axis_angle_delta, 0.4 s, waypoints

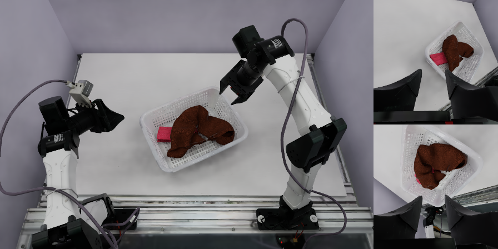R 341 -103 259, 26 16 -95, -62 -73 -29, 45. L 280 268 235, 76 -53 -39, -35 -83 44, 45. Camera -166 32 953, 50 0 -87, 0 -100 0

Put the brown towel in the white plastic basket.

right position: -0.1 0.1 -0.4; rotation: 0.74 0.56 0.36 0.7; gripper: 4.6
left position: -0.1 0.0 0.0; rotation: 0.83 0.15 -0.54 0.5; gripper: 4.5
